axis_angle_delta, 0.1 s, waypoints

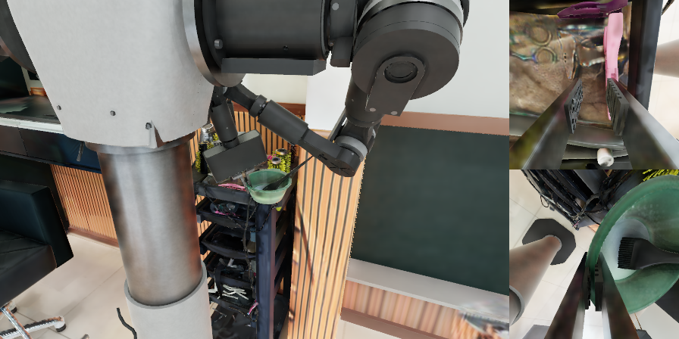R 248 -95 104, 27 -18 -95, 61 -72 32, 4. L 419 26 40, -3 -13 -99, -100 7 2, 25. Camera -393 -384 462, 85 35 -40, 38 -92 -1

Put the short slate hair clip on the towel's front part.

right position: 0.0 -0.1 0.0; rotation: 0.34 0.36 0.87 0.8; gripper: 0.0
left position: 10.5 -1.1 -0.1; rotation: -0.38 0.09 -0.92 5.0; gripper: 2.6
